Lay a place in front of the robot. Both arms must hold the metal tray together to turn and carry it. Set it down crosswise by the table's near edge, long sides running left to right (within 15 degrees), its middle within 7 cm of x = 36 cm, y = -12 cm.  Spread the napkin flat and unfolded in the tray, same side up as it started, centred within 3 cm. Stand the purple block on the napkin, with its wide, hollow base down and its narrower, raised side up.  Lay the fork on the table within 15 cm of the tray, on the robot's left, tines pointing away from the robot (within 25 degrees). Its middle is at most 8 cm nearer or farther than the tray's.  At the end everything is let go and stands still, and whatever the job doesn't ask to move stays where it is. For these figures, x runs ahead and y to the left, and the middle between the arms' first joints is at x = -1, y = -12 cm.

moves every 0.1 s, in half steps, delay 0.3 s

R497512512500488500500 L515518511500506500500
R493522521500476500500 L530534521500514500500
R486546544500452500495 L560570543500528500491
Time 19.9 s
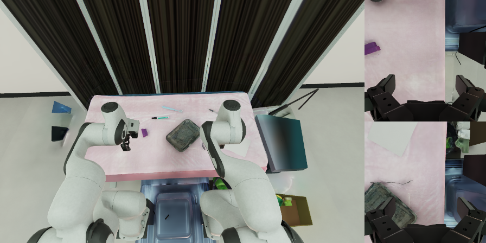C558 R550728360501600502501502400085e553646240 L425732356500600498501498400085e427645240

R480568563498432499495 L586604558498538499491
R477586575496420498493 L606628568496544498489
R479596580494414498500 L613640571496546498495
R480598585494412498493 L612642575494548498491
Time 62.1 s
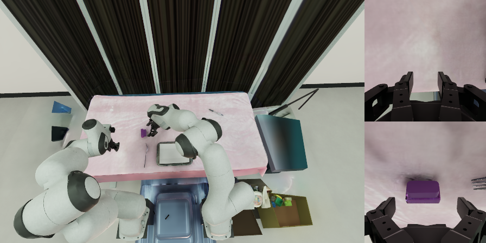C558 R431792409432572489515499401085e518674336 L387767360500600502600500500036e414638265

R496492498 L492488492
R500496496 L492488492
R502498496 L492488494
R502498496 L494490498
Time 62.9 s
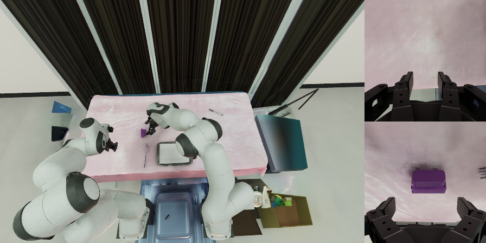C558 R429789411430571490514500401085e518674336 L386765359500600500600500499036e414639264

R502498496
R503498497
hold
hold
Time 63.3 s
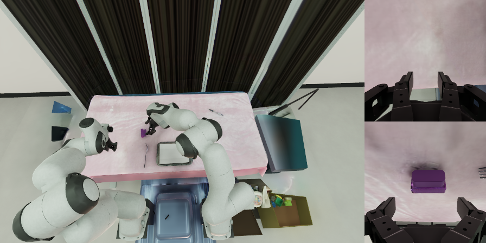C558 R429789410430571490514500401085e518674336 L386765359500600500600500499036e414639263

hold
hold
hold
hold
hold
R502502496
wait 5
R496506500
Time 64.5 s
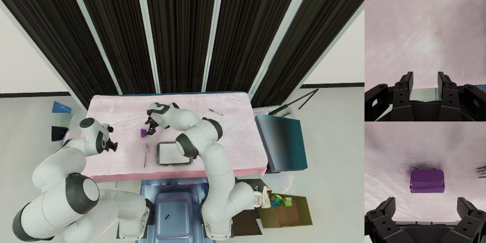C558 R429789410430571489515499401085e518674336 L386765359500600500600500499036e414639263

R491510501
R482520501
R473532502
R464542502
R461552505
R464546513
R466544520
R467542523
R468540524506504502500
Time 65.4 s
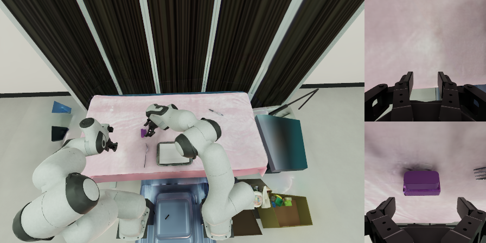C558 R427793407430571487516498401085e517675337 L386765359500600500600500499036e414639263

R471534523506504502500
R472534521506504502500
R474532520506504502500
R476532516506504502500
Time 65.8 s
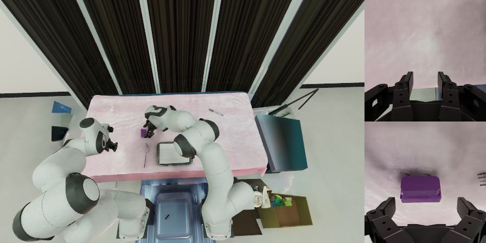C558 R425796407431571487516497401085e515678338 L386765359500600500600500499036e414639263

R477532514506502502500
R479530515506502502500
R480526518508502501500
R481522520508502501500
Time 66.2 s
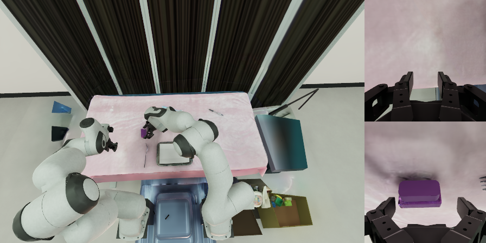C558 R425798406431571487516497401085e515679338 L386765359500600500600500499036e414639263

R480522518507502503500
R480520518506502502500
R482520518506502502500
R484518517
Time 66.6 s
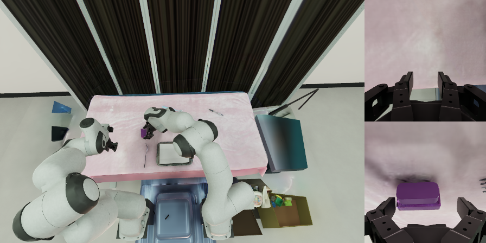C558 R424799406431571487516497401085e514680339 L386765359500600500600500499036e414639263

R488512514
R492506510
R496500505
R499496502
